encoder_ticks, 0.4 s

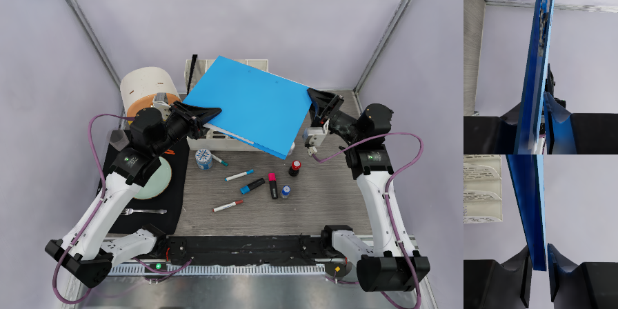R joints -1 59 63 -2 -52 -85, 333 -190 422, 61 79 2, 3 -5 100, 17. L joints -31 62 74 -18 8 -90, 280 71 428, 77 -63 -12, 10 -6 99, 10. Camera -160 8 963, 50 3 -87, 0 -100 -3
2041,2721,2764,2031,1458,1077,17,1696,2752,2886,1843,2141,1025,10

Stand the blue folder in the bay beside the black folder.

2041,2721,2764,2031,1458,1084,0,1694,2751,2880,1855,2137,1025,0
